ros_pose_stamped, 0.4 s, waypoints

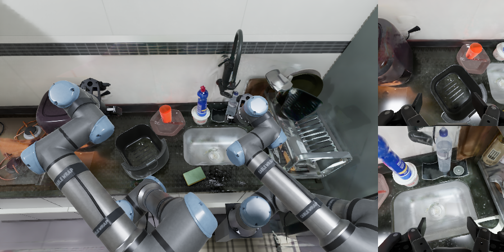R 401 -258 277, 39 -4 -92, -19 -98 -4, 76. L 371 335 409, 45 -2 -89, -1 -100 1, 88. Camera -158 13 1083, 56 -3 -83, -3 -100 1
right_pose: {position: {x: 0.4009, y: -0.2582, z: 0.2769}, orientation: {x: 0.974, y: -0.100, z: 0.201, w: 0.001}}
right_gripper: {position: 0.0756}
left_pose: {position: {x: 0.3705, y: 0.3351, z: 0.4092}, orientation: {x: 0.973, y: -0.003, z: 0.232, w: 0.007}}
left_gripper: {position: 0.0876}

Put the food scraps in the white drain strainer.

right_pose: {position: {x: 0.4239, y: -0.1761, z: 0.1263}, orientation: {x: 0.956, y: -0.278, z: 0.092, w: 0.002}}
right_gripper: {position: 0.0474}
left_pose: {position: {x: 0.3397, y: 0.3309, z: 0.3545}, orientation: {x: 0.978, y: 0.078, z: 0.193, w: -0.003}}
left_gripper: {position: 0.0865}
